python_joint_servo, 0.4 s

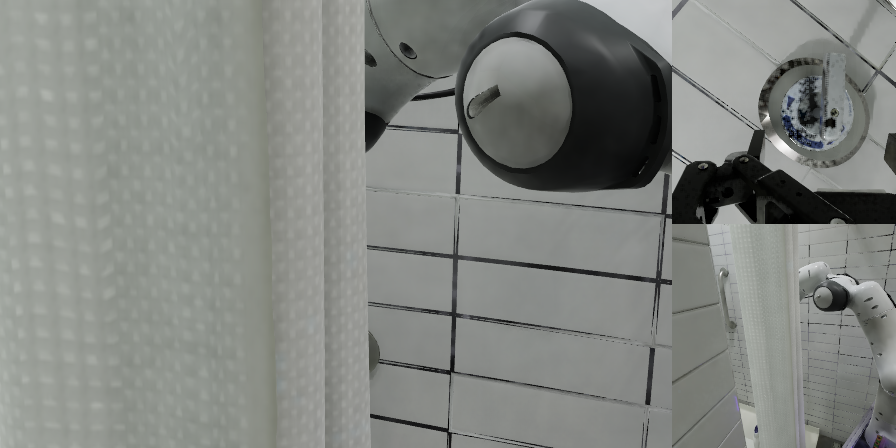R joints 8 31 -9 -77 -69 111 63, 773 -190 421, 26 -90 -36, 70 43 -56, 88. Camera -85 564 637, 68 -68 -25, -71 -71 0
arm.servo_j([0.147, 0.542, -0.157, -1.342, -1.206, 1.940, 1.102])
arm.gripper.move(0.088)

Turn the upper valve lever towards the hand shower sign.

finish()
